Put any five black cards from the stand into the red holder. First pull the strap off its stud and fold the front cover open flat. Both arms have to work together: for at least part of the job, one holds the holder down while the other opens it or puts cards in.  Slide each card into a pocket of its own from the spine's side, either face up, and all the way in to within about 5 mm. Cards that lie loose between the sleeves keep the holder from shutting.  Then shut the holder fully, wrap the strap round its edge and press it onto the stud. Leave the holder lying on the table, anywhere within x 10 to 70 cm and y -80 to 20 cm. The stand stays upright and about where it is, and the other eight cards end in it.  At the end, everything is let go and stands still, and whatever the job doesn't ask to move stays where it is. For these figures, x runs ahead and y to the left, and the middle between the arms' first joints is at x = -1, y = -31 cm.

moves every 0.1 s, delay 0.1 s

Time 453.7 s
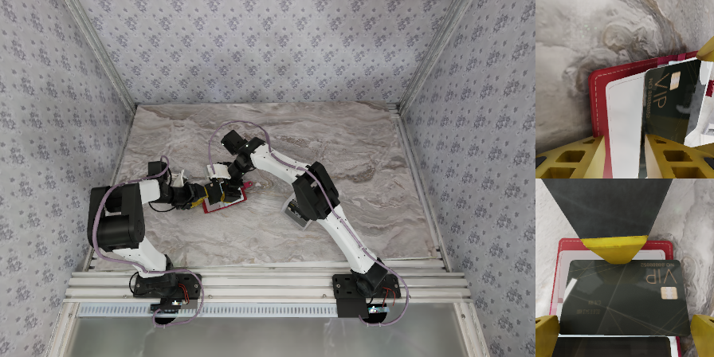C560 R459729370440577478467502594084 L448733364566570527566429523023

R490484491499499504500 L499510491495500502500
R490484491499499504500 L499511491495500503500
R490484492499499504500 L498511491495500503500
R491485493499499504500 L498511491495500503500
R493485496500499504500 L499511491495500503500
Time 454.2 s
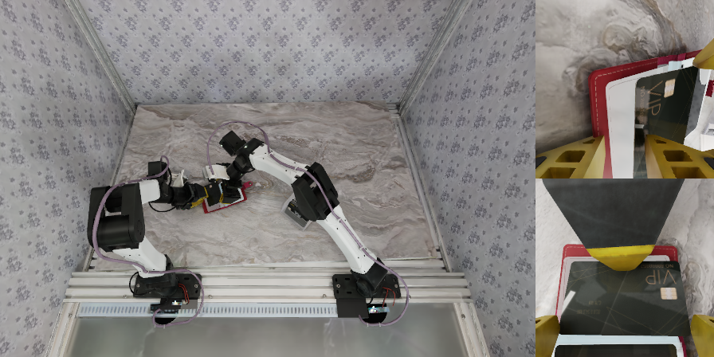C560 R458729368440576477467503594084 L448733364566570527566429523023

R496487499500499504500 L499511491495500503500
R496487499501499504500 L499510491495500503500
R496488499501499503500 L499510491495500502500
R497488500501499503500 L499511491495500502500
R497489500501499503500 L499510491495500503500
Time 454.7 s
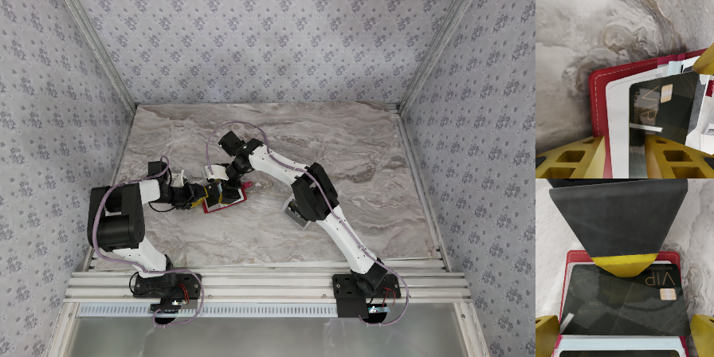C560 R458728368439576476467504594084 L448733364566570527566429523023

R498490500 L499511491495500503500
R498492501 L499511491495500503500
R498493501 L499511491495500502500
R499495501 L499510491495500502500
R500498501 L499511491495500503500
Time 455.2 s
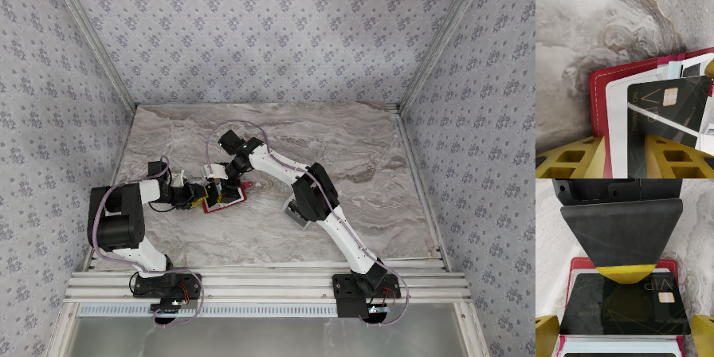C560 R457726367438574475466503594084 L448733364566570527566429523023

R501499502 L499511491495500503500
R501501502 L499511491495500503500
R502504503 L499511491495500503500
R504512505501502497500 L499510491495500502500
R506517505500502495500 L499510491496500502500
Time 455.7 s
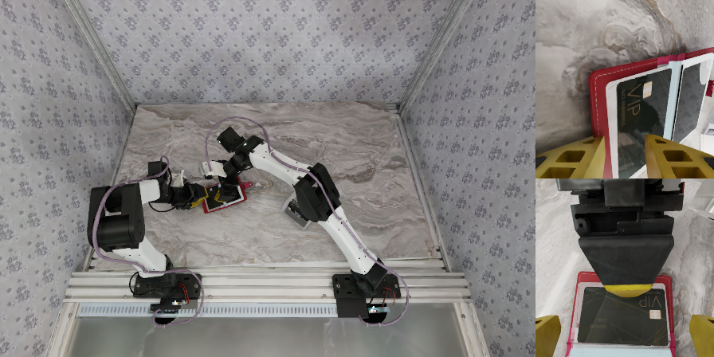C560 R455721366435572475465501594083 L448733364566570527566429523023

R506517504500502495500 L499510491496500502500
R506517504500502495500 L499510491495500502500
R505518503499502498514 L499510491495500502500
R503518501498502501507 L499510491495500502500
R501518498497501504500 L499510491496500502500
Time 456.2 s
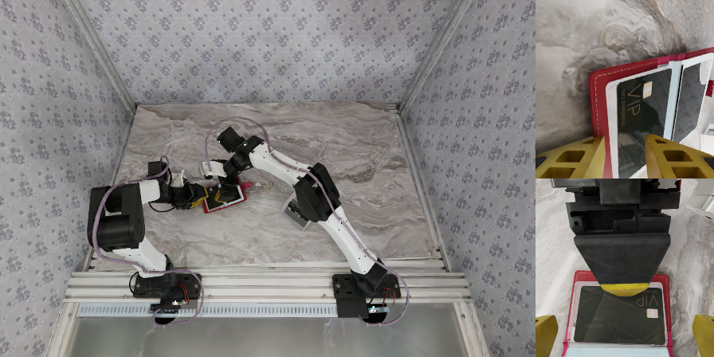C560 R455722367435572476465500594089 L448733364566570527566429523023

R498511497496501507500 L499510491496500502500
R495500498497501511500 L499510491496500502500
R494493499497501513500 L499510491495500502500
R494488499497501514500 L499510491495500502500
R493485501497501515500 L499510491495500502500
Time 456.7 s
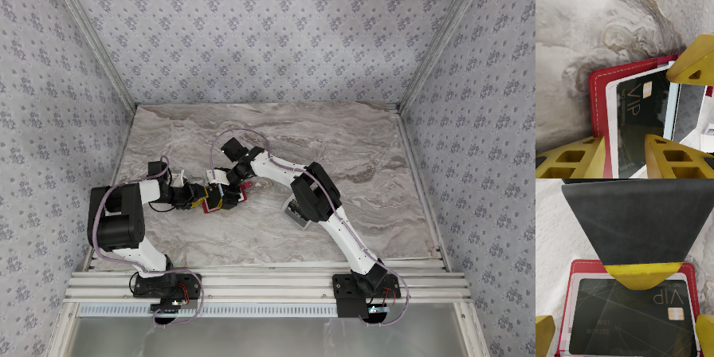C560 R456731365432568474466502594090 L448733364566570527566428523023

R494484501497500512500 L499510491495500502500
R496485501498500509500 L499510491496500502500
R498485501498500506500 L499510491496500502500
R500488499498500504500 L499510491495500502500
R501490499498500503500 L499510491495500503500
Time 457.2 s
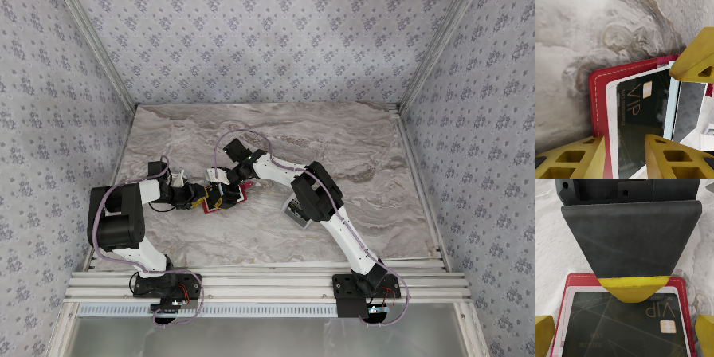C560 R454730365426562474466500594090 L448733364566570527566428523023

R501490499498500503500 L499510491495500502500
R502491499498500503500 L499510491496500502500
R502494500 L499510491496500503500
R501498500 L499510491495500502500
L499510491495500502500
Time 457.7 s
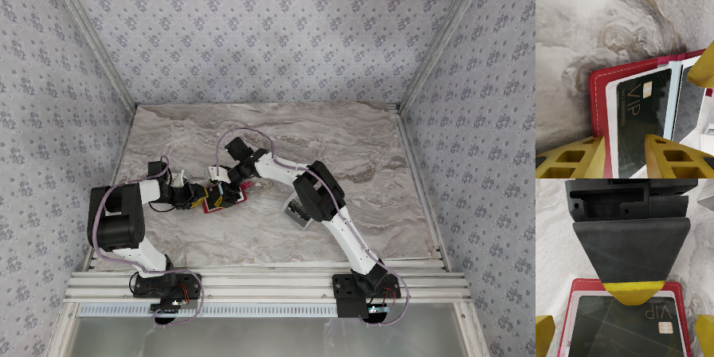C560 R454727365424559473466500594090 L448733364566570527566428523023

R500502499 L499510491495500502500
R500502499 L499510491495500502500
R500503499 L499510491496500503500
R500503499 L499510491496500503500
R500502499 L499510491495500502500
R500502499 L499510491495500502500
R500502499 L499510491495500502500
R500502499 L499510491496500503500
L499510491495500503500
L499510491495500502500
R500505501501501498500 L499510491495500502500
R499509502501502497500 L499510491496500503500
R499509503501502497500 L499510491496500503500
R500512504502502496500 L499510491495500502500
R500515503502502495500 L499510491495500502500
R500515503502501495500 L499510491495500503500
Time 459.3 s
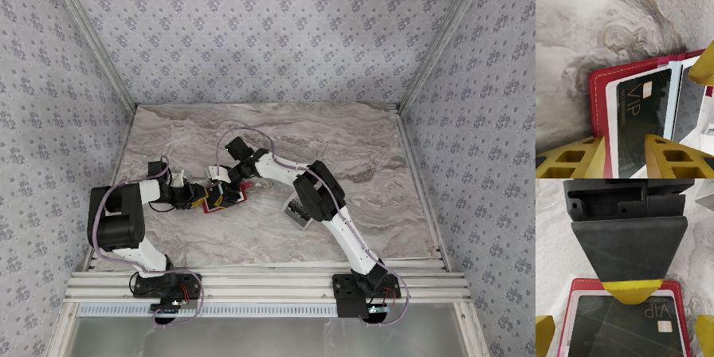C560 R454727366424559473467500594090 L448733364566570527566428523023

R500517502502501495500 L499510491495500503500
R499518502502501495500 L499510491496500503500
R499519501501500496500 L499510492496500503500
R499520500501500496500 L499510491495500502500
R499520500501500496500 L499510491495500502500
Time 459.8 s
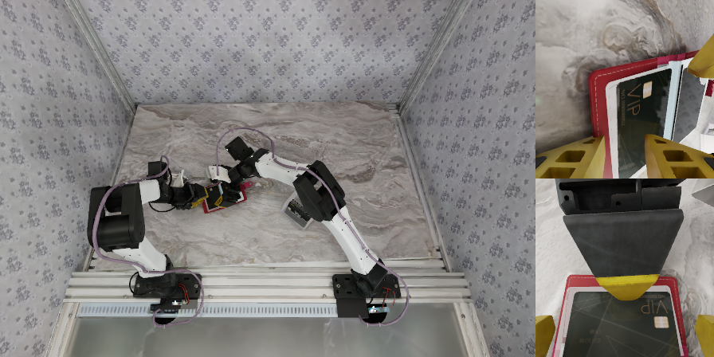C560 R455728366425561475468500595090 L448733364566570527566428523023

R499521500501500496500 L499510491495500503500
R499521500501500496500 L499510491495500503500
R499521500501500496500 L499510491496500502500
R499520500501500496500 L499510491496500502500
R499520500500500496500 L499510491495500503500
R499519499500500497500 L499510491495500503500
R499513500 L499510491495500503500
R498504501 L499510491496500503500
R498499501 L499510491496500502500
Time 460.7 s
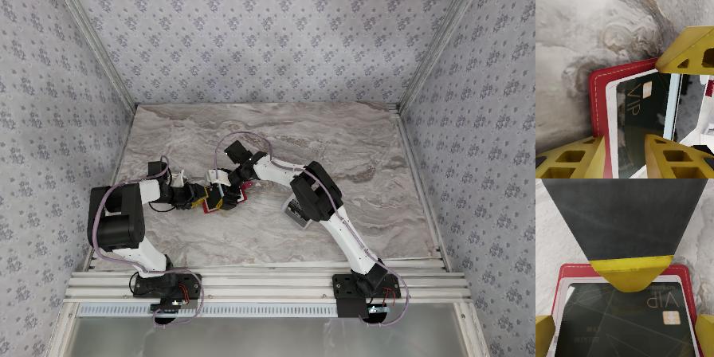C560 R455733366427563475468501595090 L448733364566570527566428523023

R498499502 L499510491495500502500
R498499501 L499510491495500503500
R499499501 L499510491495500503500
L499510491496500503500
L499510491496500502500
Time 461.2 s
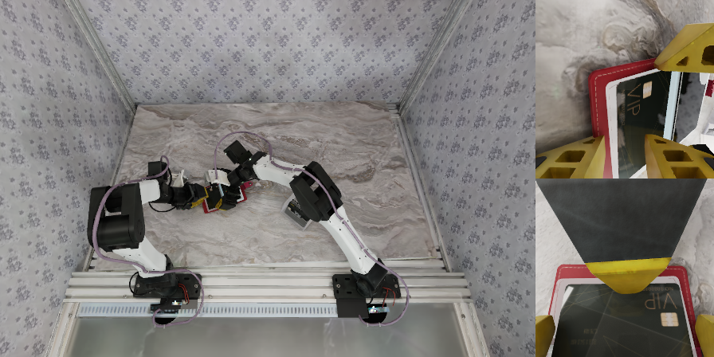C560 R454733366427563475469501595090 L448733364566570527566428523023

R500499500500500500495 L499510491495500502500
R500499500500500500495 L499510491495500503500
R500499500500500500495 L499510491495500503500
R500499500500499500495 L499510491495500502500
R500499500500499500495 L499510491496500503500
L499510491496500503500
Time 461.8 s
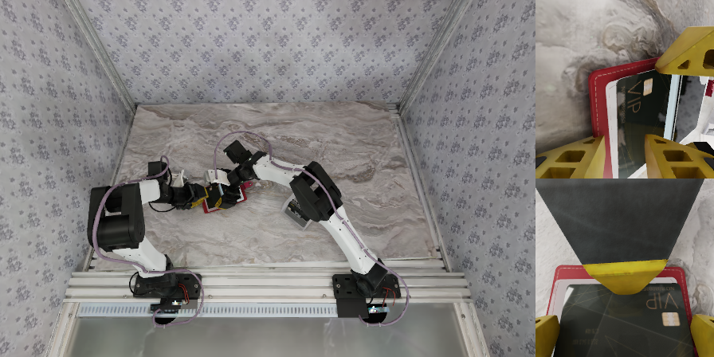C560 R454733366426563476468500595084 L448733364566570527566428523023

R502501498 L499510491495500503500
R502501498 L499510491495500503500
R502501498498500499508 L499510491495500503500
R502501498 L499510491496500503500
L499510492496500503500
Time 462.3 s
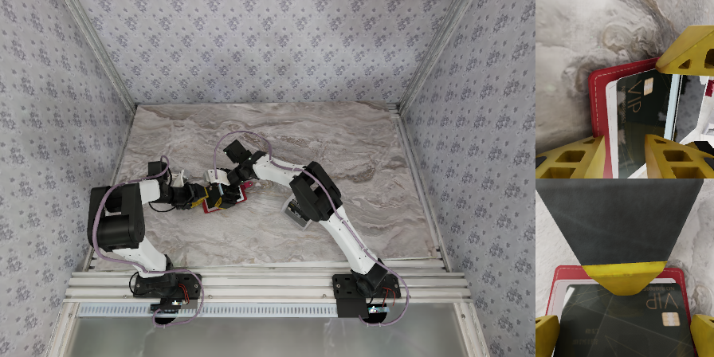C560 R454733366427564475468500595084 L448733364566570527566428523023

L499510491495500503500
L499510491495500503500
L499510491495500503500
L499510491495500503500
L499510491496500503500
L499510492496500503500
L499510491496500503500
L499510491495500502500
L499510491495500502500
L499510491495500503500
R500498500 L499510491495500503500
R499497500501500498500 L499510491495500503500
R500494500501500497500 L499510492496500503500
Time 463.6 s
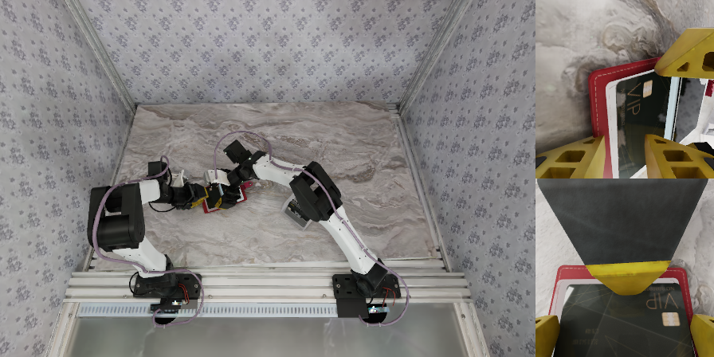C560 R454733366427563475468501595084 L448733364566570527566428523023

R500492501502500496500 L499510491496500503500
R502492502502500496500 L499510491495500503500
R505494502503500496500 L499510491495500503500
R511495504503500497500 L499510491495500503500
R516494506503500499500 L499510491496500503500
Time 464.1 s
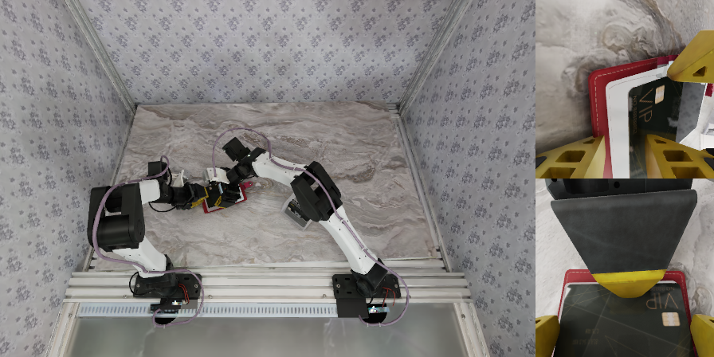C560 R455731365429565473467503594084 L448733364566570527566428523023

R523492509503500501500 L499510492496500503500
R528490511502501502500 L499510491495500503500
R528483512502501504500 L499510491495500502500
R526482512502502503500 L498510491495500503500
R524483512503502502500 L497510492496500503500
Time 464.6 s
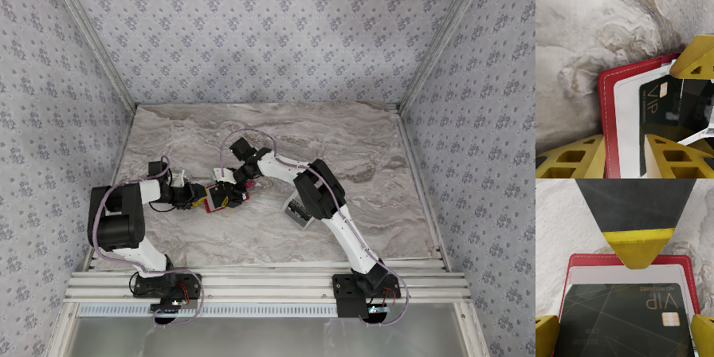C560 R460732366428563471466504594084 L448733364566570527566428523022

R521483511503502502500 L497509492496500503500
R517484507503501502500 L497509492496500503500
R515484504503500501500 L497509492496500503500
R514484504503500501500 L497509492496500503500
R515484504503500501500 L497509492496500503500
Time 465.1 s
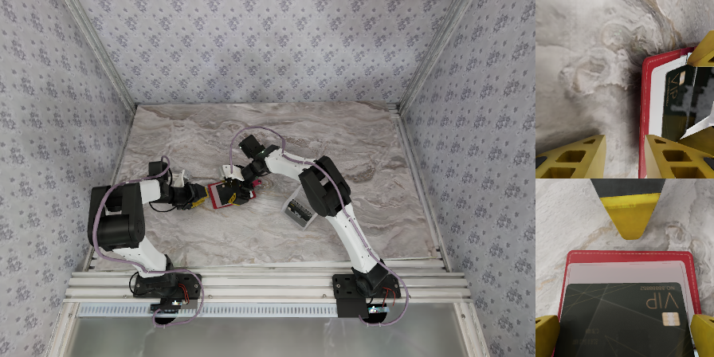C560 R466732369426562472467503594084 L448734364566570527566428523022

R515484504503501501500 L497509492496500503500
R513484504503501501500 L497509492496500503500
R510484503503501501500 L497509492496500503500
R507484502503500501500 L497509492496500503500
R506484501503500501500 L497509492496500503500
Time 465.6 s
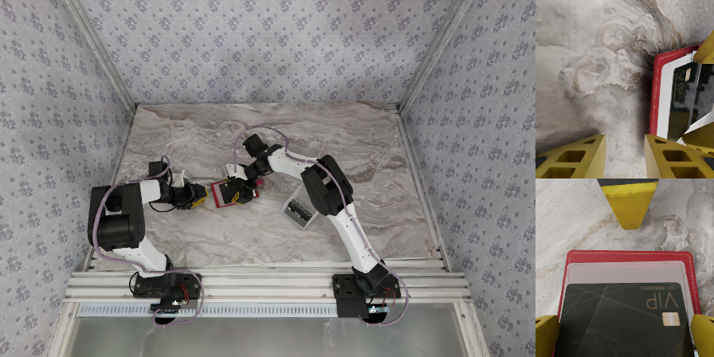C560 R468732370426561472467503594084 L448734364566570527566428523022

R506484501503500501500 L497509492496500503500
R506484501503501501500 L497509492496500503500
R505484502503501501500 L497509492496500503500
R502486502503500501500 L497509492496500503500
R500493502 L497509492496500503500
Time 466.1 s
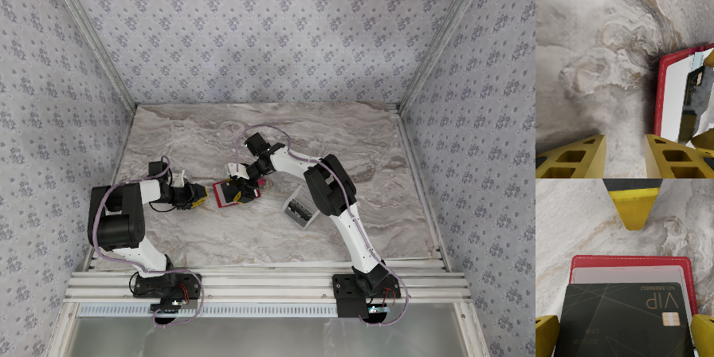C560 R470728370425561473467501595084 L448734364566570527566428523022

L497509492496500503500
R499503500 L497509492496500503500
R499503501 L497509492496500503500
R499503501 L497509492496500503500
R499503501 L497509492496500503500
R499502501 L497509492496500503500
R499502501 L497509492496500503500
R499502501 L497509492496500503500
R499502501 L497509492496500503500
R499502501 L497509492496500503500
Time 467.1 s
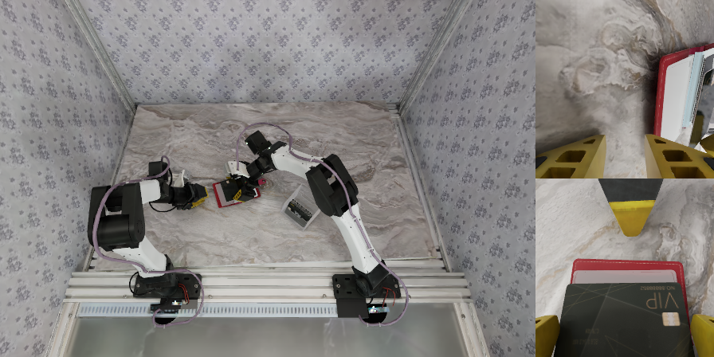C560 R470728370425561474467500594084 L448734364566570527566428523022

R513499506 L499503495496500504500
R527496510 L500497497495501504500
R531495512499501499500 L501494498495501505500
R538496513 L501489497495501505500
R540496509 L500485497496500505500
R535495504499498502500 L499483497497500505500
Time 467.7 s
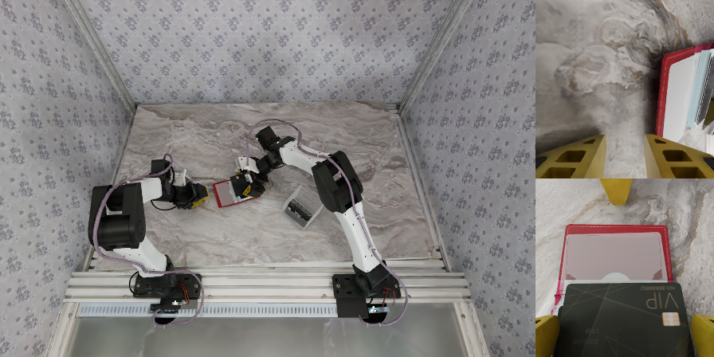C560 R480729376426563476469500595084 L449734364564573524569432524022

R523495497498497502500 L502479499498499505500
R511494491498497503500 L505476503499499505500
R503493488497497503500 L513475509501499503500
R500493487497497503500 L517476514503499502500
R500492487497498503500 L518479515504498500500
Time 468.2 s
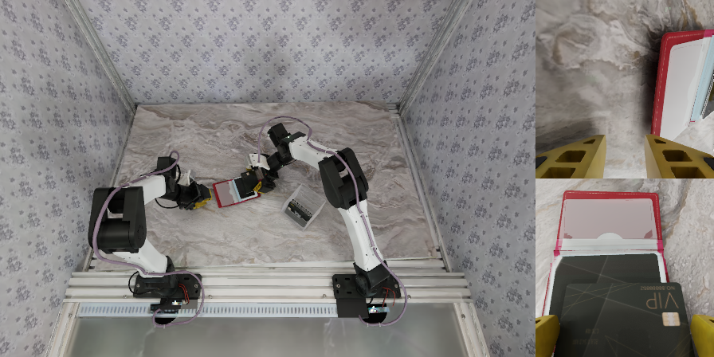C560 R487730380427564477469499595084 L452733362559579517574439527022

R500492488497498503500 L515480516505497499500
R500492488497499503500 L512481518505497499500
R499492491498499503500 L510481521507497499500
R498492494 L510481522508498499500
R497495498 L509482522508498498500
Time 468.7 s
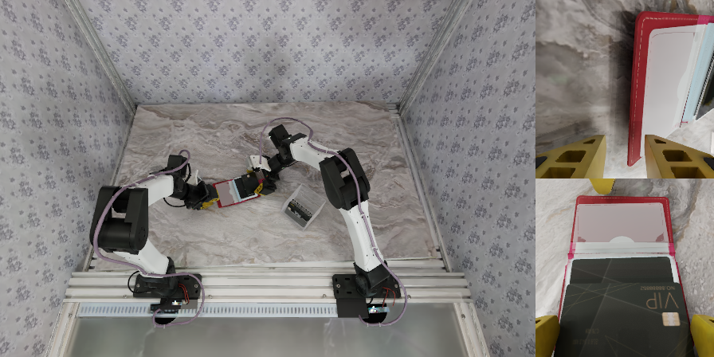C560 R488729378426562475468501595084 L457733361557581515575441530022

R498499498 L508485521508498498500
R499502499 L507487521507498498500
L506489519507499498500
L504489517506499498500
R500500502 L503487517506499498500
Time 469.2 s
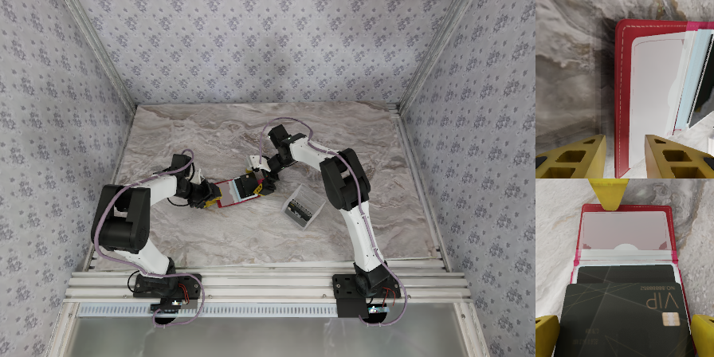C560 R487728377425561474468501595084 L459733363557581516575441530022

L503486516506499498500
L503486515506500498500
L503486515506500498500
L503487514506500498500
L502490510505500499500
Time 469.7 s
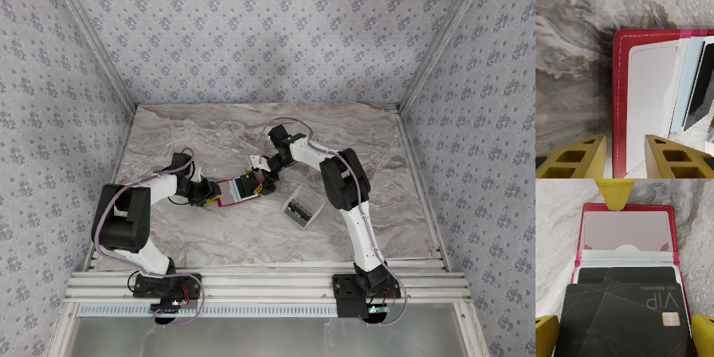C560 R487728377425561474468501595084 L460732365557580519574440529022

L502493506503500499500
L501495503
L501495502
L501496501
L501497500
